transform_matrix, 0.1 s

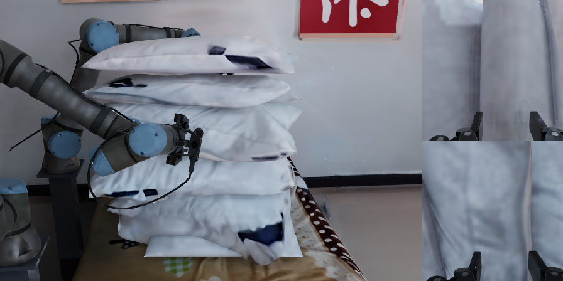R 511 -272 477, 31 88 -35, -21 -30 -93, 53. L 629 175 483, 0 -94 -33, -13 -33 94, 52. Camera 487 -1535 950, 7 93 -35, 100 -8 0
right matrix: 0.927 -0.206 0.314 0.511 -0.366 -0.300 0.881 -0.272 -0.087 -0.931 -0.354 0.477; gripper: 0.053
left matrix: 0.992 -0.128 -0.005 0.629 -0.047 -0.325 -0.945 0.175 0.119 0.937 -0.328 0.483; gripper: 0.052

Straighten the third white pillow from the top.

right matrix: 0.927 -0.205 0.315 0.514 -0.366 -0.301 0.881 -0.274 -0.086 -0.931 -0.354 0.476; gripper: 0.052
left matrix: 0.992 -0.130 -0.005 0.627 -0.047 -0.326 -0.944 0.177 0.121 0.936 -0.329 0.482; gripper: 0.053
